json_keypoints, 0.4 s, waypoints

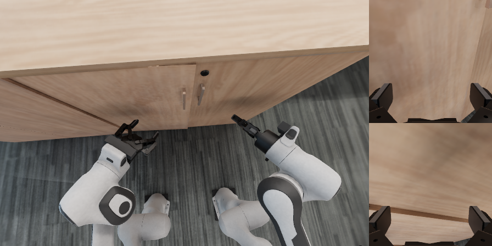R 454 -194 597, 73 52 -45, -10 -57 -82, 85. L 451 168 599, 73 -47 -50, -57 -82 -6, 85. Camera 338 31 1148, 21 -2 -98, -7 -100 1
{"right": {"points": [366.7, -256.2, 651.3, 459.6, -164.6, 640.2, 448.7, -223.9, 554.4]}, "left": {"points": [363.2, 223.7, 658.9, 420.9, 124.8, 595.4, 480.3, 210.8, 601.8]}}

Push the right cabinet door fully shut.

{"done": true}
